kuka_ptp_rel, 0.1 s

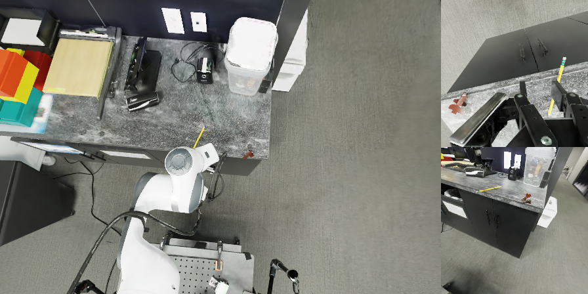R joints 8 23 -8 -105 0 137 13, 686 9 155, 16 -3 -99, 19 98 0, 34. Camera 538 -96 1039, 25 4 -97, 14 -99 0

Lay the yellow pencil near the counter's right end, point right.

PTP_REL {A1 0.27, A2 2.22, A3 0.04, A4 2.68, A5 0.03, A6 -0.51, A7 1.01}
GRIP(35.0)
